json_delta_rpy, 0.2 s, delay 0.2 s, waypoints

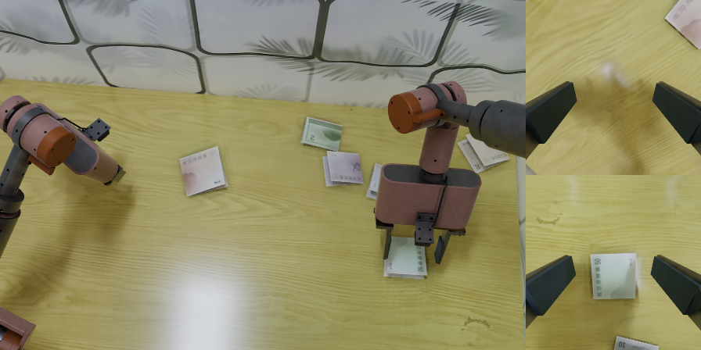R 408 -231 66, -50 0 -87, 0 100 1, 78. L 523 302 70, 21 -15 -97, -57 -82 0, 78. Camera 69 -17 1175, 38 3 -93, 9 -100 0

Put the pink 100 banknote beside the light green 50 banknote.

{"right": {"position": {"x": -0.9, "y": 1.2, "z": -1.6}, "rotation": {"roll": 0.0, "pitch": 0.4, "yaw": -0.1}}, "left": {"position": {"x": 13.9, "y": -148.0, "z": -4.5}, "rotation": {"roll": -1.3, "pitch": -15.4, "yaw": -33.2}}}
